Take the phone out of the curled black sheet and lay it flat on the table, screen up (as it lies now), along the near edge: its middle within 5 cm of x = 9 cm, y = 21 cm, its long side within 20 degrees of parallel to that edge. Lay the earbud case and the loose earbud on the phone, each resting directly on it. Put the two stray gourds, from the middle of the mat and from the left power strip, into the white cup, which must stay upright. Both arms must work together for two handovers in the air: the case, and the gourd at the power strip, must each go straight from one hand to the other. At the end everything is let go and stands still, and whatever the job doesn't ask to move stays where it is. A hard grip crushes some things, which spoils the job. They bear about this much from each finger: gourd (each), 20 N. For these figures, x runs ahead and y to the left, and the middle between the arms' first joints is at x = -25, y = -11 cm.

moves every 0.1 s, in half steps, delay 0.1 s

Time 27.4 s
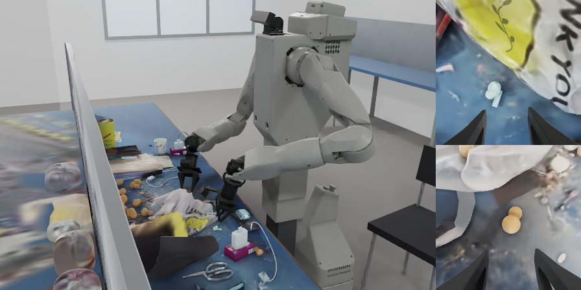C520 R465710673490575435401501516044e527677801 L500711613470595499495499600040e617627587

L492490487
L501498496
hold
hold
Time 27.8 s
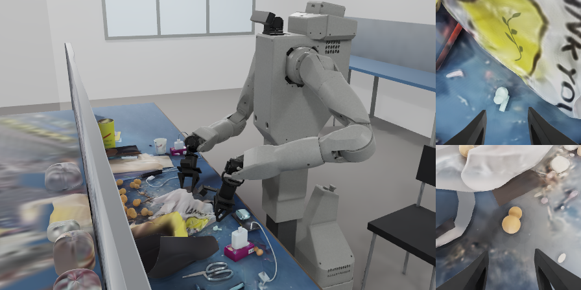C520 R465710673490575435401501516044e527677801 L498709611468595498494500600040e616627586

R500504494 L501508496501500498495
R498508489 L500514494500500500495
R496516477500500500495 L498526493
R493518472500500500495 L498532495e485496495
R494516475 L496528499e481492493
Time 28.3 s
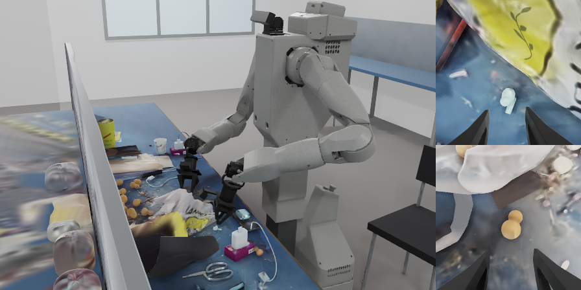C520 R465712670490575435401501516040e526677799 L499713609469595497494501600035e616627586

R495512479 L489514494
R495512483 L479502486
R497512486 L485506488
R498510489 L494512500e485496495
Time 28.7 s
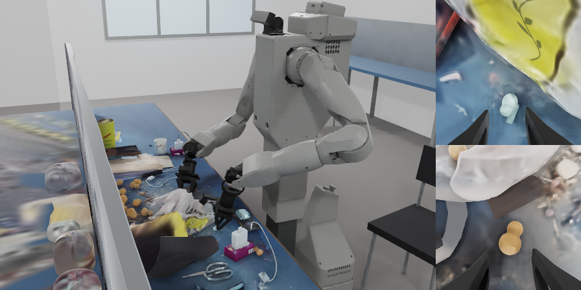C520 R464715666490575435401501516039e526677795 L498717608469595497494501600035e614626586

R498508489 L495514507e483492494
R497508490 L489506500
R500500500 L500500500500500500500
R500500500 L500500500500500500500
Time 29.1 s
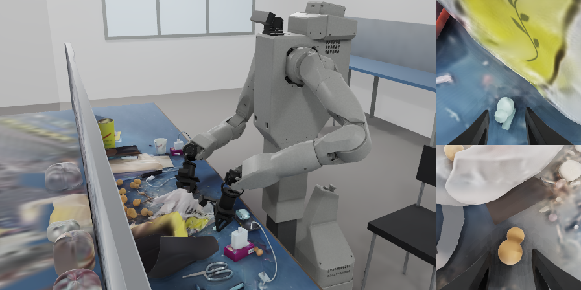C520 R463717664490575435401501516039e526678793 L498720608469595498494500600035e612626585

L495494507
L497498503
hold
hold
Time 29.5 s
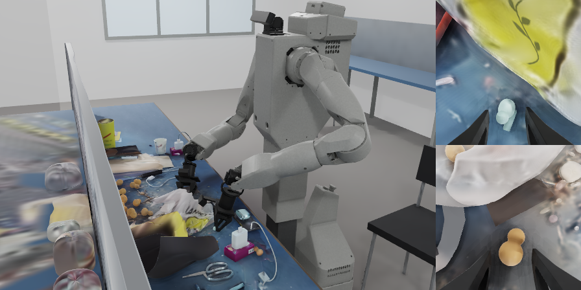C520 R464717664490575435401501516039e526678792 L498719609469595498494500600035e612626585

R498504499500500500495 L496502501500500500495
R499508497500500500495 L494504500502498501495
R499510496500500500495 L491506501502498501495
R501506492500500500495 L492506504502500501495
R503502492500498500495 L492502504500502500495e487492495
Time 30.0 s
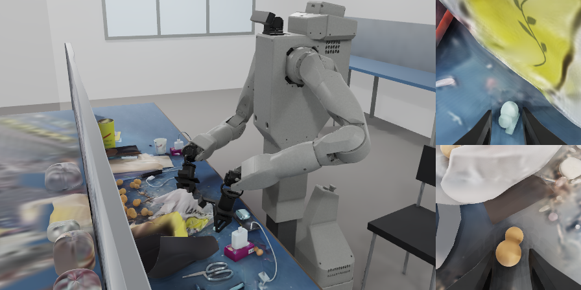C520 R463718664490575435401501516032e526678792 L497720608469595498493500600028e612627586

R501500496500500500495 L496500501500500500495e489490494
R499498497500500500495 L494496500501500503495
R501500498500500500495 L498500499500500500495
R501500498500500500495 L500500500500500500495
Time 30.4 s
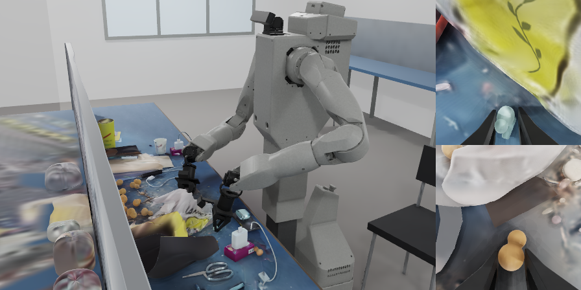C520 R463719663490575435401501516024e526678792 L496721609469595499494499600020e610626585

R500498500500500500495 L500500500500500500495
R500500500500500500495 L502500501500500500495
R500500500500500500495 L500500500500500500495
R499488504500500500508 L500500500500500500495
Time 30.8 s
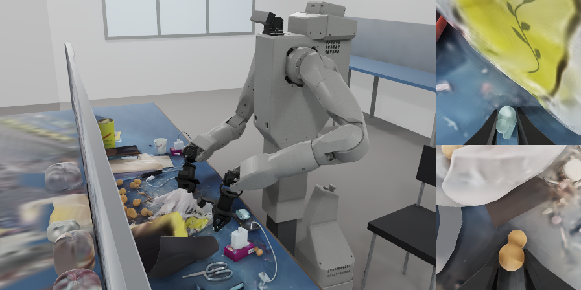C520 R463719663490575435401501516022e526678792 L496721609469595499494499600018e610626585

R498476506 L500500500500500500508
R493462519 L500488500
R490454528502498501500 L502478501
R483466547506498500500 L508460501500502500500e506462483
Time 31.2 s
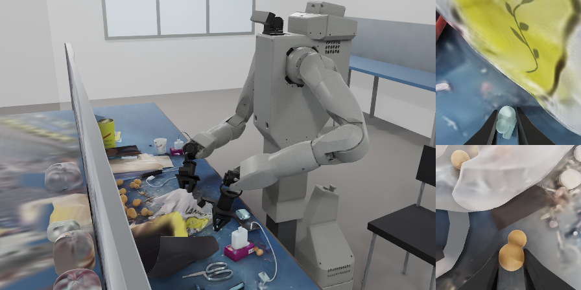C520 R464714664491575435401501515022e525677793 L497720610469595499494499600018e611625585

R477478558508498501500 L514448497498506499500e510450478
R478484560508498501500 L520446492497514501500
R480490561508498501500 L527456495499520504500
R481490559506496500500 L546480502497526501500
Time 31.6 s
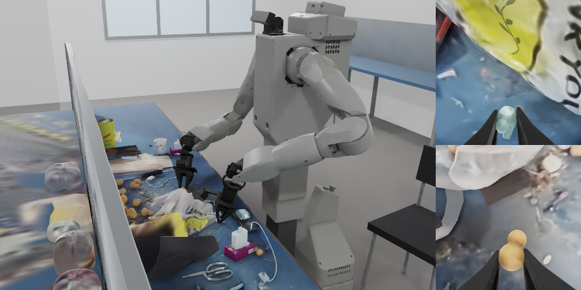C520 R460709674492578438401500513022e521674801 L500711611469595502501499600018e613618582

R480490561506496500500 L556494505498528499500
R479488563508498501500 L559500508499530497500
R480486561508498501500 L555496507500530500500
R483486560508496501500 L553494506499528502500
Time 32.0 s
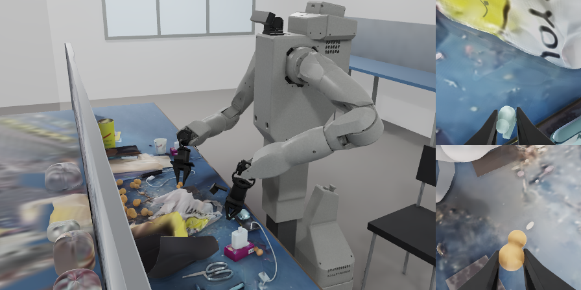C520 R457708685493581442401499511022e517670810 L510710613470595508523499597018e619609580

R481488559508498501500 L556496505498528499500
R480488561508498501500 L557498508498530499500
R483490560508496501500e475464551 L553496506500530500500
R483488560508496501500e475462551 L551498506500526500500
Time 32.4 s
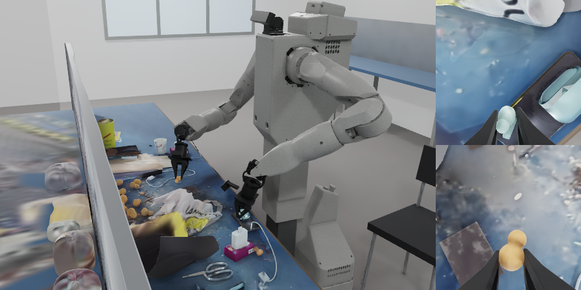C520 R454706696494584446400499509022e514665818 L520709615471595514544500590018e624602579

R478486562508498501500 L547502504498524499500
R478486560508498501500 L536514507499518497500
R483488560508496501500 L524524504500512500500
R482488555506496500500 L509528503
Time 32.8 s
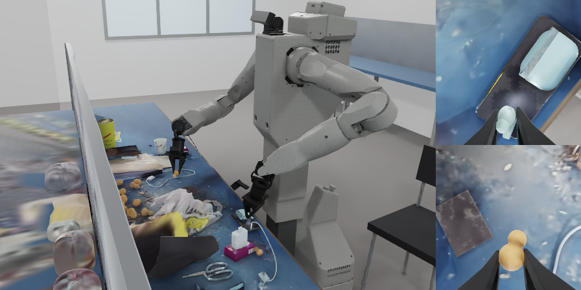C520 R451704708496587451400498506022e510659827 L528710616474595517557501582018e628597579

R485490548506498500500 L503528503
R489492536 L499524504
R497494520 L499514504
R498496516502498501500 L501508503
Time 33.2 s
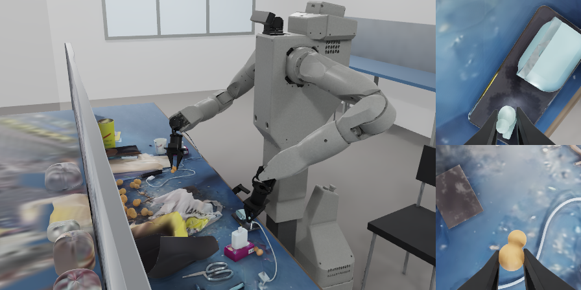C520 R448703716496589455400498505022e508654833 L529715616474595518558500581018e627599579

R498496518e489480517 L499506502
R497494520503498499500 L499506502
R493492521 L501506503
R489490517503500503500 L501506503
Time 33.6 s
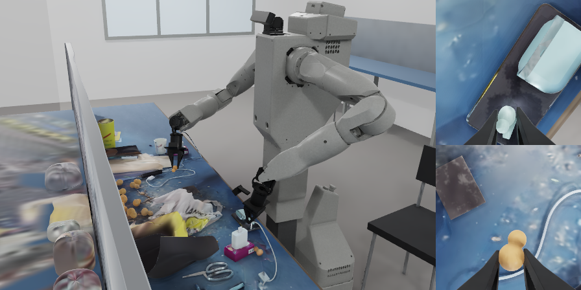C520 R448703719497590456400499504022e507651836 L529716617474595518558500581018e627600579

R495494515 L502506501
R497496514502498501500 L499506502
R498498510 L499504502
R498498506
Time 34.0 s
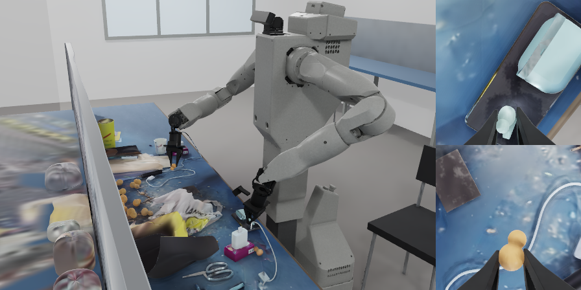C520 R447702722496590457400498504022e507650837 L529717616474595518558500581018e627600579

hold
hold
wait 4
R499498508 L500500500500500500516
R497498514503498499500 L500500500500500500516
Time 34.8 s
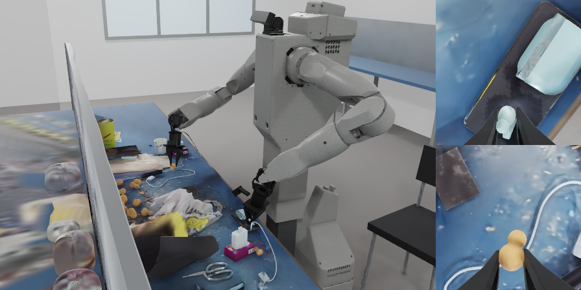C520 R446701722496590457400498503022e506649838 L529717617474595518558500581020e627601579

R492496527 L502492501500500500510
R485492535504498499500 L502482501
R482492549508498501500 L504474495
R480490556508498501500 L504472489499498502500
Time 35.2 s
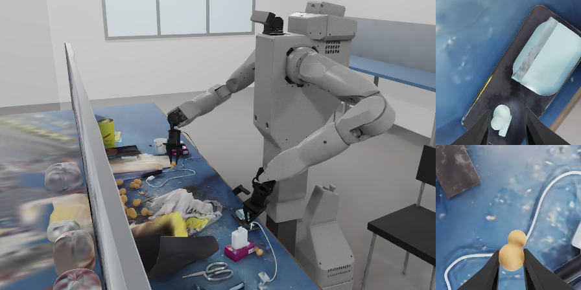C520 R446700727499591459400499501022e506646841 L530716618474595519559500581032e627600579

R478490560508498503500 L507470481501496504500
R480490561508498501500 L506466479500496506500
R480490561508498501500 L509476469500494511500
R479488558508498501500 L511486464500492513500
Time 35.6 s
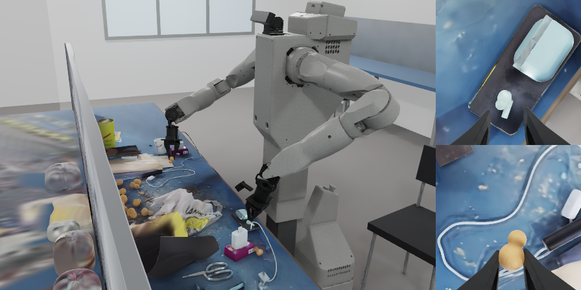C520 R442699738499593464400499499022e505639847 L531711615471594519557501582032e630594579

R479490558508498501500 L517494459500490513500
R479490558508498501500 L521500459502490511500
R478490560510498502500 L521502459502492513500
R480490561510498502500 L518500456499492515500
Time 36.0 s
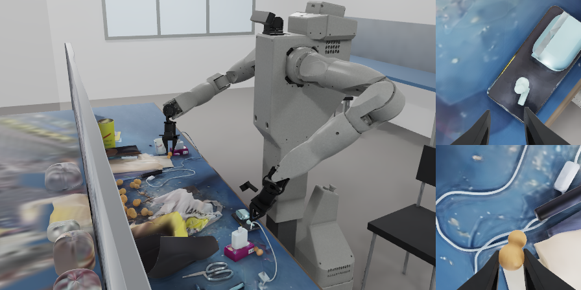C520 R439696749500595469400499496022e505632852 L532709609460589519552505585032e633588579

R478490560508498503500 L519500458502490513500
R478490560508498501500 L519500458502490513500
R479492563508498501500 L518500456501490515500
R478490560508498501500 L518500457501490515500
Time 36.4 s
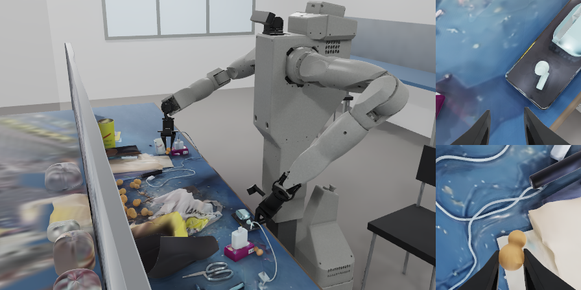C520 R436695760500597474400499494022e505626857 L535709602449584518546510588032e636583580

R480490561508498501500 L519502458502490513500
R478488560508498501500 L517500459502492513500
R481490559508498501500 L516500457501492515500
R479490558508500501500 L516500457501490515500
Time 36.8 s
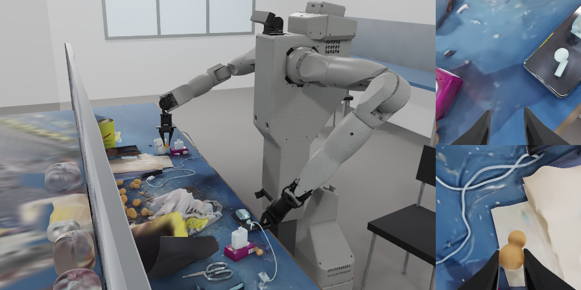C520 R433693771501598479400499491022e506620861 L538709594439577516540512591032e637581580

R481490559508498501500 L518500457500490513500
R480490561508498501500 L519500460502490513500
R480490561508498501500 L517500459501490515500
R480490561508498501500 L518502457501490515500
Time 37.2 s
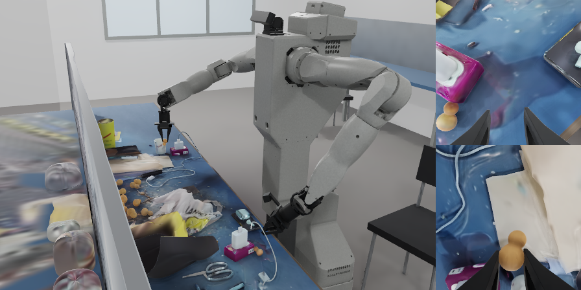C520 R429691783501599484401499489022e507615864 L541709587429570513532515593032e638580580

R481490559508498501500 L517502459502492513500
R481490559508498501500 L515500459502492513500
R481490559508498501500 L512500460501490515500
R481490559508498501500 L513504464501490515500
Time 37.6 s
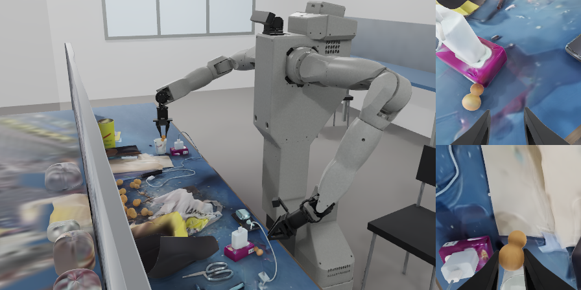C520 R426689794501599489401500486022e508611866 L544709579422561509525517595032e639580581

R481490559508498501500 L513506469502492513500
R481488559508498501500 L512504468503492514500
R483488560508500501500 L502506471502494511505
R481490557508500501500 L495510479500496506505
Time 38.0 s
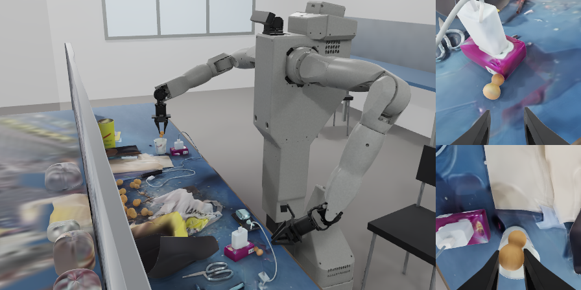C520 R423687805501600495401500484022e509607868 L546710572415553505517518597033e638583581

R488494538 L492506493
R489498530504500501500 L491504497501498503500
R491500531504498499500 L491502495
R491500531 L492502493501498503500
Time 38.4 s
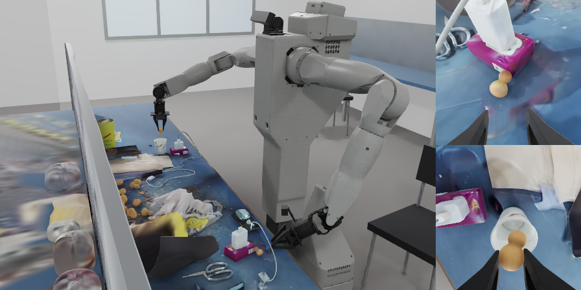C520 R421686812501600498401501483022e509605869 L546711570414551504516518597036e638585580

R491508524 L491502497
R495512515 L490504498
R496516511502500501500 L492504499
R497516508 L492502499
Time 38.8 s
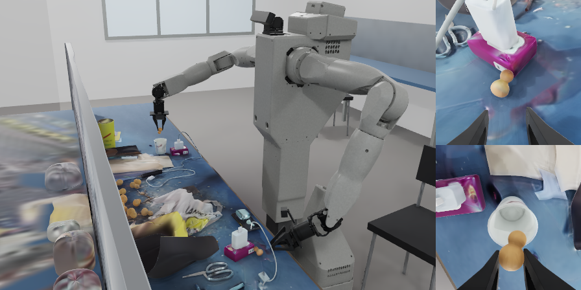C520 R419687817501600500401501483022e509605870 L545713570414551504515518597036e637587580

R499518504 L494498498
R499518502 L494498498
R500518500 L494498498
R501512498 L494498498
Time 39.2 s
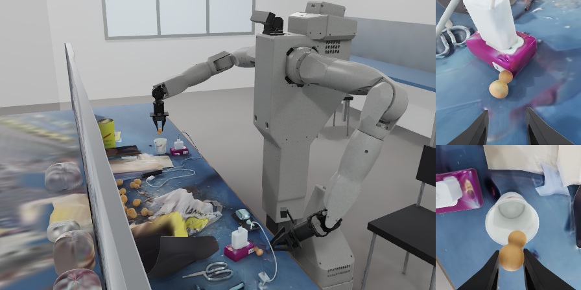C520 R419689818501600501401501483022e509605870 L545713570414551504515517597036e637587580

R501506498 L496498499
hold
hold
hold
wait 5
